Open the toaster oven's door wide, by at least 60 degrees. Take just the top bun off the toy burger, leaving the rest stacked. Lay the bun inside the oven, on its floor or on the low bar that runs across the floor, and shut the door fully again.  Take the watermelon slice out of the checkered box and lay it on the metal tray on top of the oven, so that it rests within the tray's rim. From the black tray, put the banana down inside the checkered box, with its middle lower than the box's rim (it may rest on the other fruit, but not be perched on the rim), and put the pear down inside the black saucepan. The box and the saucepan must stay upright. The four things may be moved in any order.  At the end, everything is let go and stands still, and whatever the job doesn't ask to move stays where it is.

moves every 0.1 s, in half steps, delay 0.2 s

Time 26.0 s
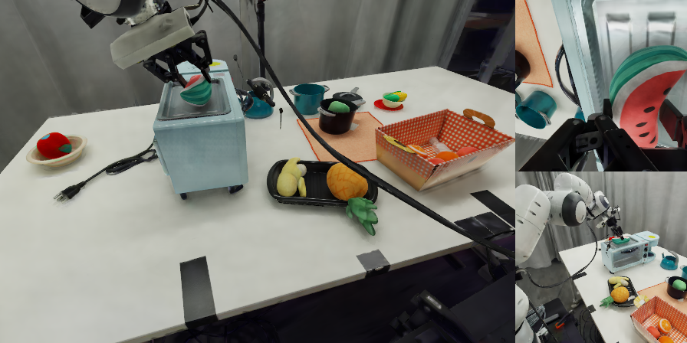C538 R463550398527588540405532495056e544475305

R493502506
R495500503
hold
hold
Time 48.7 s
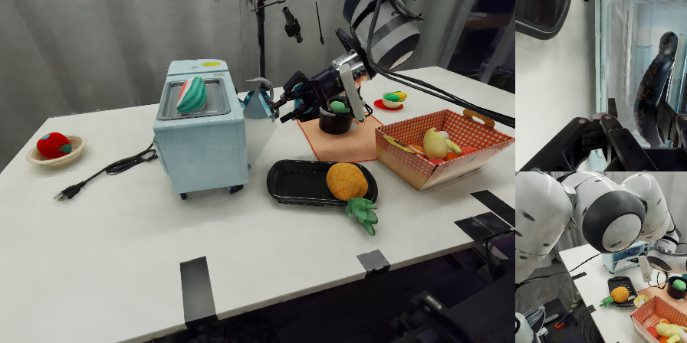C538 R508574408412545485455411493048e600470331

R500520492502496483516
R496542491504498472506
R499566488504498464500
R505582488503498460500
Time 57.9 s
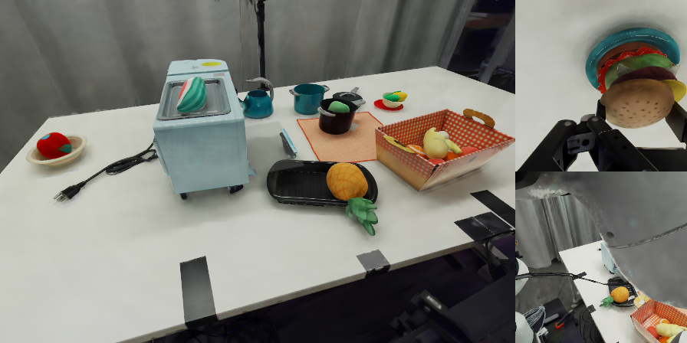C538 R676594383506587550401500513061e625449310

hold
hold
hold
hold
hold
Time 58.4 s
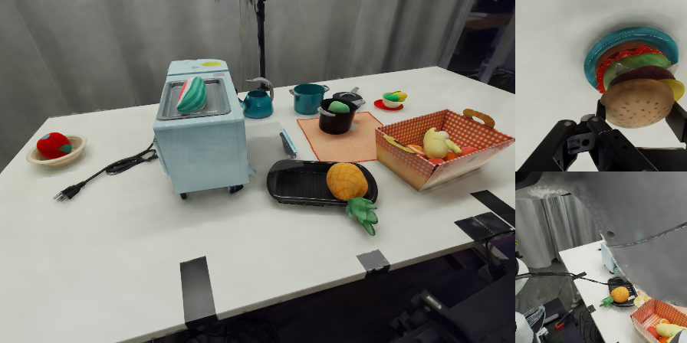C538 R675594383506587550401500513061e625449310

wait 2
R495470497
R494440499500498502490
R462398503502486501490
R430364506504476501490
R391346507507468503490
R366342505507464504490
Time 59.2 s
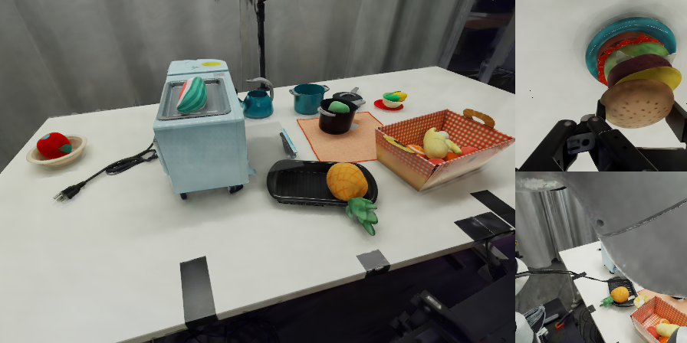C538 R675589384504587550400500508061e623446306

R351350502507460504490
R347360497507460504490
R345374495507458504490
R343384498507458504490
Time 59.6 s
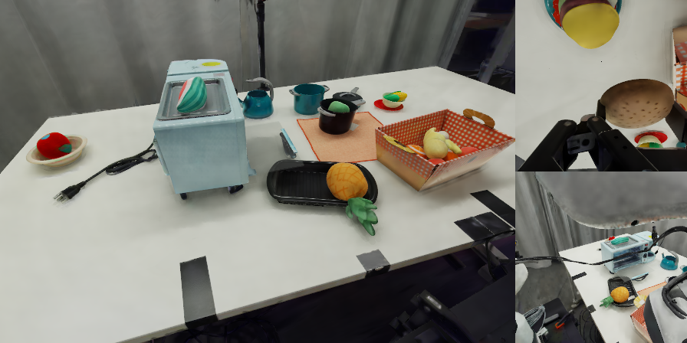C538 R657568388493585553401500488061e614435291

R342398500507458504490
R340408503507460503490
R337420505507460503490
R333430508504460501490
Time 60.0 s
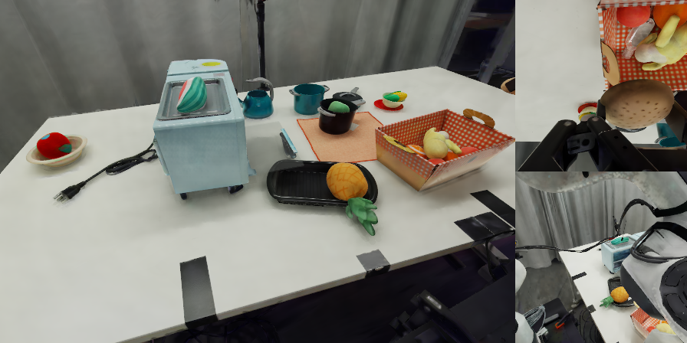C538 R637554390480582553405498468061e607430277

R333444508504460501490
R334454512504460501490
R335468514505460503490
R334474519505460503490
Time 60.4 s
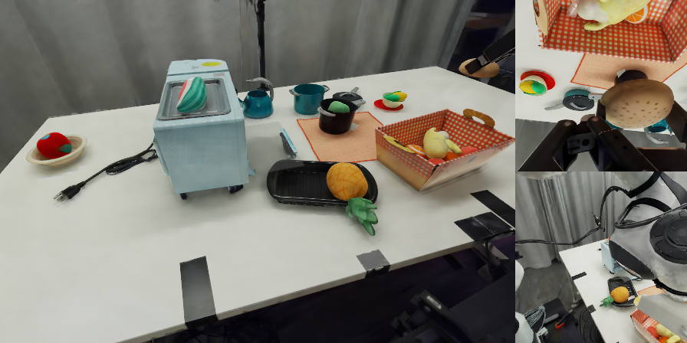C538 R607544392464579550417497444061e602428269

R334482527507460503490
R334490535509460502490
R333504539507460504490
R332516544507460504490
